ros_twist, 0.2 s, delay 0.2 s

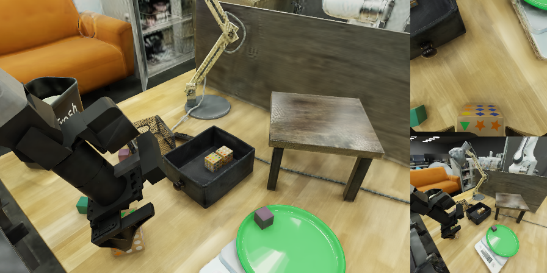R 275 -99 40, 35 -24 -91, -57 -82 0, 73. Camera 143 -405 468, 61 51 -60, 63 -78 -2

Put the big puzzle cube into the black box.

twist: {linear: {x: 0.001, y: 0.000, z: 0.000}, angular: {x: 0.02, y: 0.02, z: 0.01}}
gripper: {position: 0.039}
